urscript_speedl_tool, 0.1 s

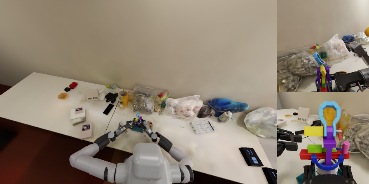R 26 1135 531, -60 22 77, 79 1 62, 62. L -32 1069 490, 78 10 62, 62 4 -78, 21. Camera 1269, 2 76 65, 100 -2 0

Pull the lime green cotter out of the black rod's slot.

speedl(in_tool([0.000, 0.000, 0.000, 0.00, 0.00, 0.00]), a=5) # right
rq_move(71) # right
speedl(in_tool([0.012, 0.001, 0.006, 0.00, 0.00, 0.00]), a=5) # left
rq_move(180) # left
